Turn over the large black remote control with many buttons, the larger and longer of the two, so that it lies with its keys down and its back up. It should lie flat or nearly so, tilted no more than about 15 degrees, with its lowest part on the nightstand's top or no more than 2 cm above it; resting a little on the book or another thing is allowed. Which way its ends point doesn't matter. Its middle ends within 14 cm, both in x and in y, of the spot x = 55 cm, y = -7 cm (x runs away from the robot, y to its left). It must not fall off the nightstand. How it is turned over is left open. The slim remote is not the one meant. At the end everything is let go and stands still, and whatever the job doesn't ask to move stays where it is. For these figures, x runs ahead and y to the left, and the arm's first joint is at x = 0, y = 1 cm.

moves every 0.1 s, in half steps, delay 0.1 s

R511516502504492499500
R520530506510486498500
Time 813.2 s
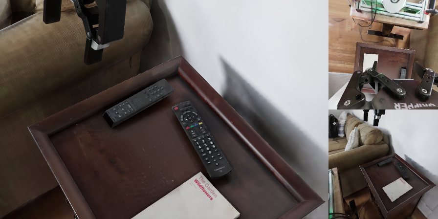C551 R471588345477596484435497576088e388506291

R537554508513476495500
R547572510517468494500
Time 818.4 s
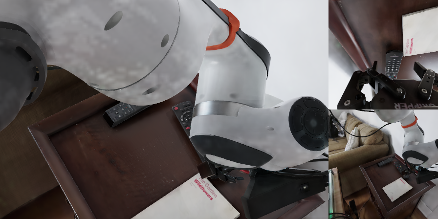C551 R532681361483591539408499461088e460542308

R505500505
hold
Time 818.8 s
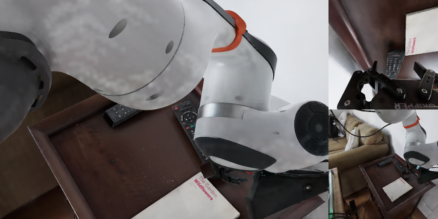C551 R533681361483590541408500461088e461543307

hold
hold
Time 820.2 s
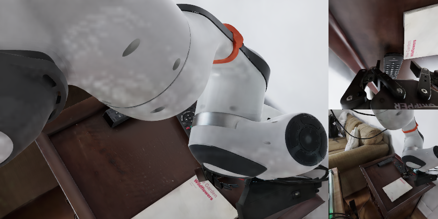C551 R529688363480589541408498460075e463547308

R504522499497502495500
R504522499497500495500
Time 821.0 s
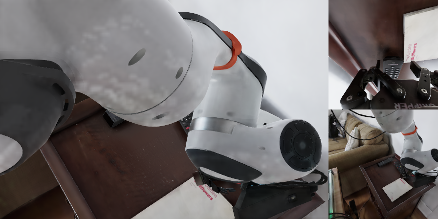C551 R529691362481589541408498461075e464548308

R506506499
R502506500
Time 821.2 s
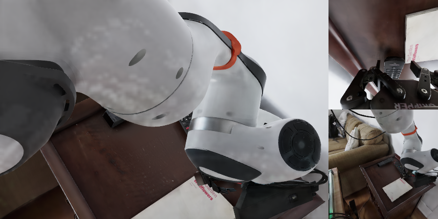C551 R530691363482590541408500461075e464549308

hold
hold
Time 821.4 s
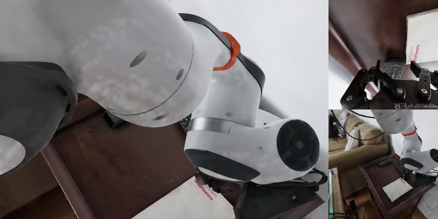C551 R530692363483590541408500461075e464549308

hold
R498498498
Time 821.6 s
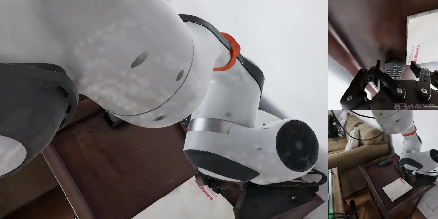C551 R530692363483590541408500461075e464549308

R498498498
R498498498
R498498498
R498498498
R498498498
R498498498498500500460
R498498498500500500460
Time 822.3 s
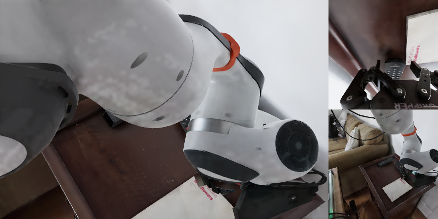C551 R530692363483590541408500461074e464549308

R498498498500500500460
R498498498500500500460
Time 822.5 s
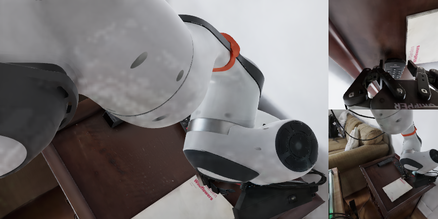C551 R530692362483590541408500461054e464549308

R500496500500500500460
R500496500500500500460
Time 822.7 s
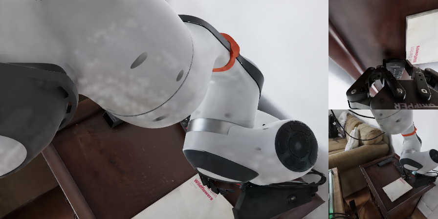C551 R530692362483590541408500461050e464549308

R500474500498500500460
R500454500496498499460
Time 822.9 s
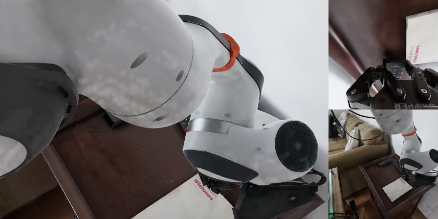C551 R530692362483590541408500461050e464549308

R500420498487496495490
R497392497476496491490
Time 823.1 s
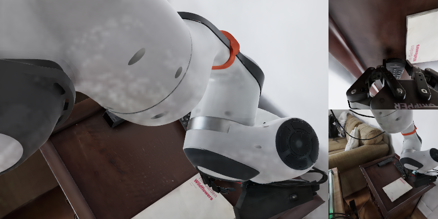C551 R531689363484590540408502461050e462546308

R495380495461494488490
R490378494451494484490
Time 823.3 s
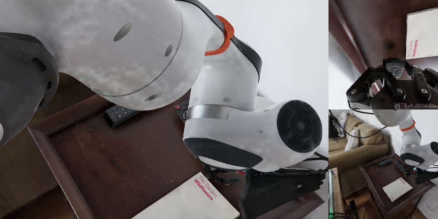C551 R532681362487593534409503458050e458541311

R490382492447494481490
R490388490445496481490
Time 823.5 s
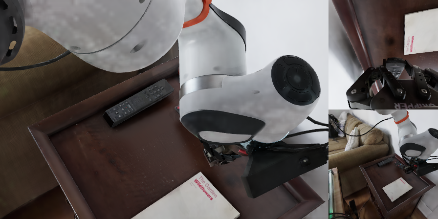C551 R532675363491596525410503456050e454537314

R494396483444498479490
R500402480446498479490
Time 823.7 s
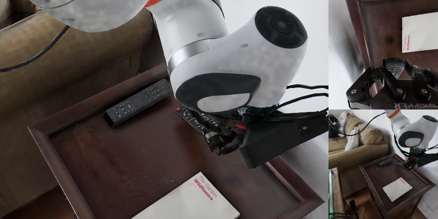C551 R532665363498600509412502452050e446531319

R505410476446498477490
R509414476448500477490
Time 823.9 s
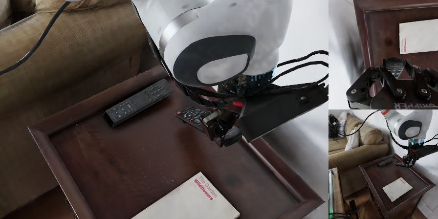C551 R532659363504600497414502450050e442528322

R511420477447500473490
R516422478447500473490
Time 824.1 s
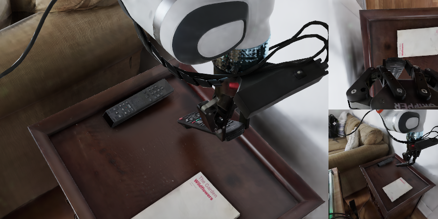C551 R533654362510598485415501448050e438526324

R520426481449500470490
R527428484448500468490
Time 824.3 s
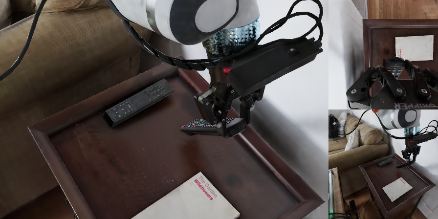C551 R533649361517595473416499446050e435525327

R532438485447500464490
R536448486449500462490
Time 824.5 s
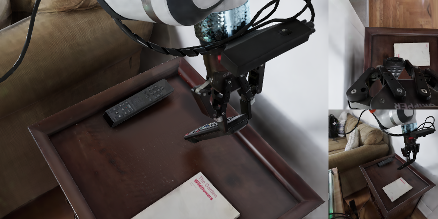C551 R533645360524590463417498444050e432524329

R538460488448500460490
R541470491448498460490
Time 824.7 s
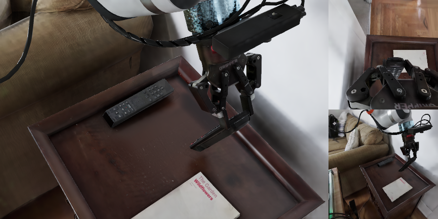C551 R533643359531583454419498442050e430525332

R543474493450498458490
R546476496449498456490
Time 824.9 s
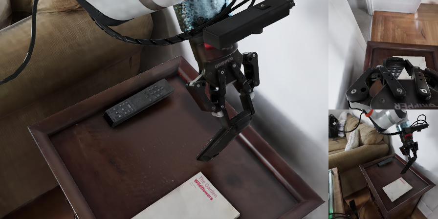C551 R534643358538575446420497440050e429527336

R547472498449496454490
R547468500451496451490
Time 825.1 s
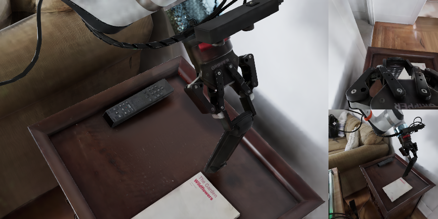C551 R535643357544565438421496439050e428529340

R546464504450496449490
R544462507452494447490
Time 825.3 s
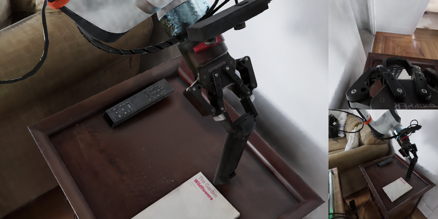C551 R536643357549557434422495438050e428532343

R543460509452492447490
R541460511453492445490
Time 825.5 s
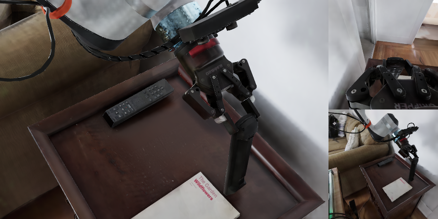C551 R537642356556542429423495436050e427537349

R538458514460492449490
R537458519466492454490
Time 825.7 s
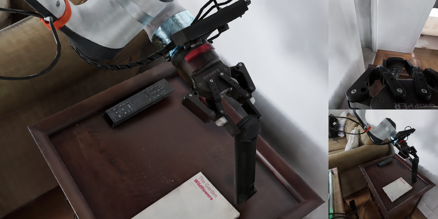C551 R537642355560533427424494436050e426540352

R533458519478494464490
R531456520485496470490
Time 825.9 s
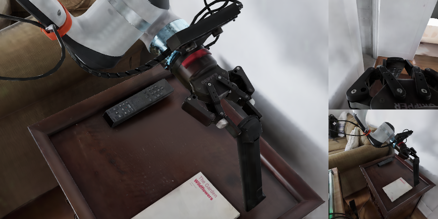C551 R538642355563522425425494434050e425544356

R529456520493498475490
R527454519495498477490
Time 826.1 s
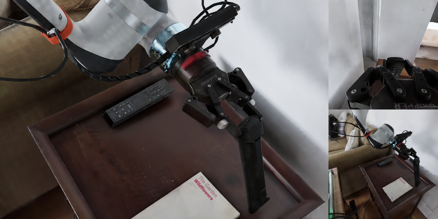C551 R538642356563520425425494434050e425545357

R525456519495498477490
R522458518495498479490
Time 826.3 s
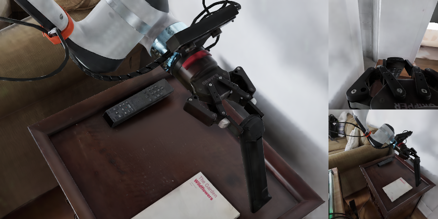C551 R539641356564518425425495434050e425546357

R518468517496498482490
R511482512495498489490
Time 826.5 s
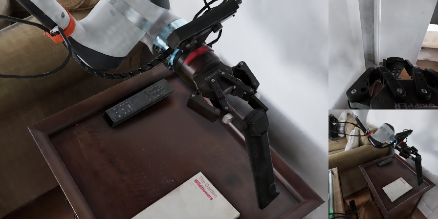C551 R541638357565515426425498434050e424546358

R507494505496500493490
R504500499
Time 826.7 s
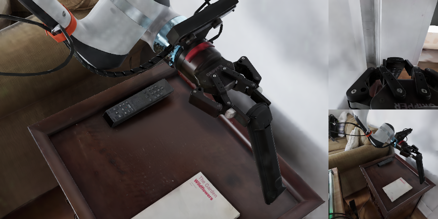C551 R541637358566512426425500434050e424547358

hold
hold
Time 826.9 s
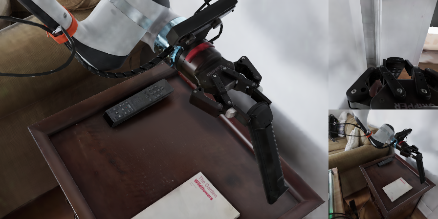C551 R542637358566511425425500434050e424548359

hold
hold
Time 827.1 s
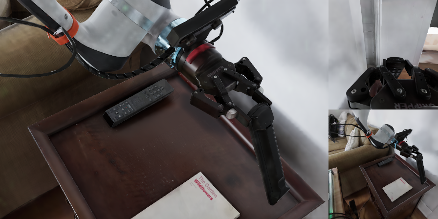C551 R542637358566511425425500434050e424548359

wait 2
R494524501513500514490
R493546504524500524490
R488562511524500524490
R480568512519500520490
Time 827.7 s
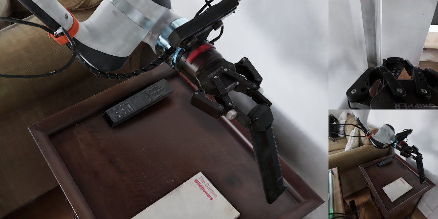C551 R542640359566516426425501433050e425548359

R466558524514502515490
R457552536509502512490
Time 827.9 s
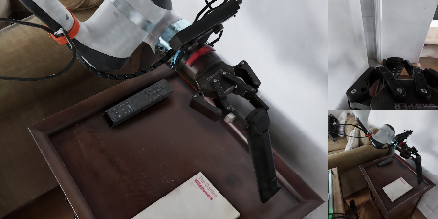C551 R541644360565520427425501434050e425548358

R448550552513500514490
R442546562516502515490
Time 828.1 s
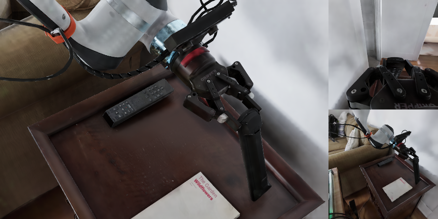C551 R537647363565523428426500433050e425548359

R439548567521502520490
R435552569525502523490
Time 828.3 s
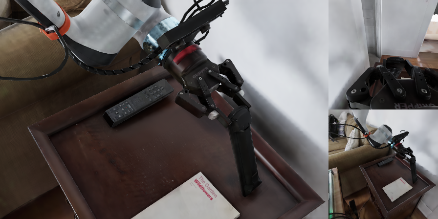C551 R533650368564527428425501433050e424549359

R448542552521502522490
R450548552524500525490
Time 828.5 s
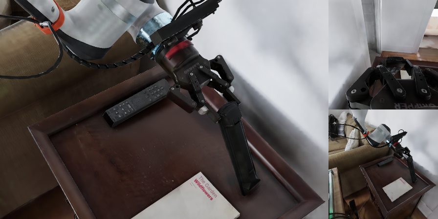C551 R529652372563532429425502434050e424548359

R448558554529500531490
R457554548527500529490
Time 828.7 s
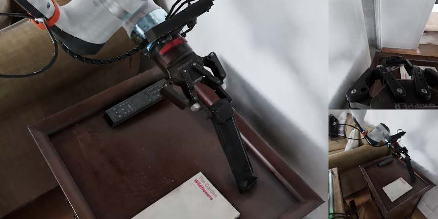C551 R526655375562537431425502434050e423548359

R455564549530500532490
R456572551532498534490
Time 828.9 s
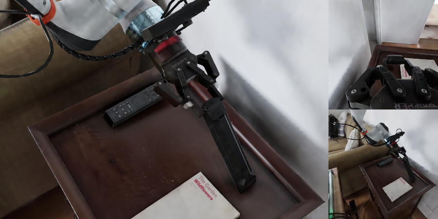C551 R523658379560544433425502434050e424547359

R464562541527498531490
R463570539530498532490
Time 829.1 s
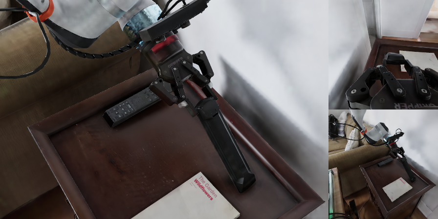C551 R521663382557551436425502434050e425547358

R461580539532498534490
R468568532527500529490
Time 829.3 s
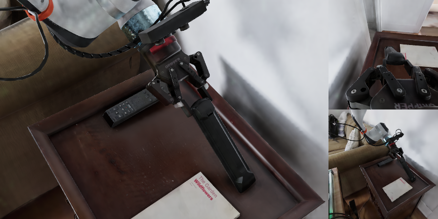C551 R519667385555558439425502434050e426547357

R468574530529500531490
R466582530532498532490
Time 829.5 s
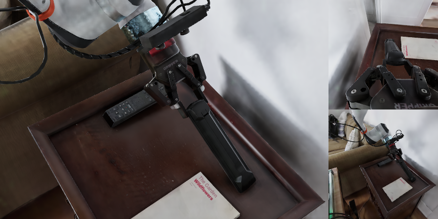C551 R518670386552562442425502434050e427547357

R470572523527498529490
R474572520527498529490
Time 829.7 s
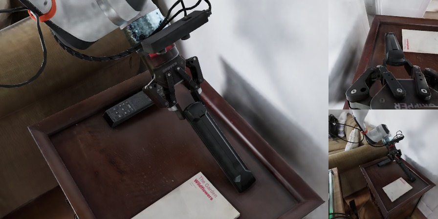C551 R516676388548570447424502435050e429548356

R476570520527498531490
R477562517526498527490
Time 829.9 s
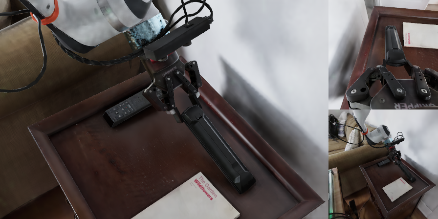C551 R515680389544575450424501435050e432548355

R479558515526498527490
R481552514524498524490
